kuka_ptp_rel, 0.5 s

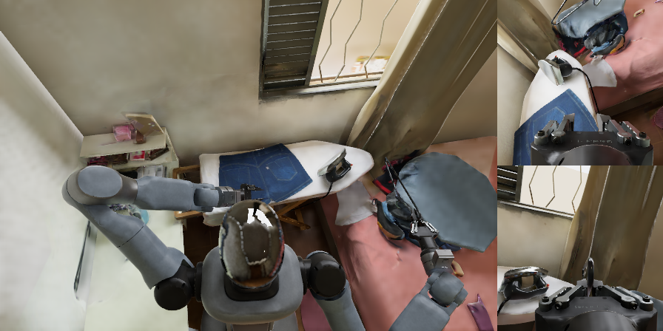R joints -116 69 111 110 45 -13 -46, 229 -645 532, 97 -15 -20, -11 -97 22, 7. L joints 99 58 -64 -134 -77 0 -7, 361 -77 481, 32 -72 -61, -87 3 -49, 34. Camera -152 16 1485, 55 -4 -83, -7 -100 0

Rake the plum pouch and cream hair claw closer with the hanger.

R: PTP_REL {A1 -1.00, A2 10.88, A3 14.99, A4 -0.89, A5 -13.95, A6 0.38, A7 -1.03}
R: GRIP(0.0)
L: GRIP(35.1)
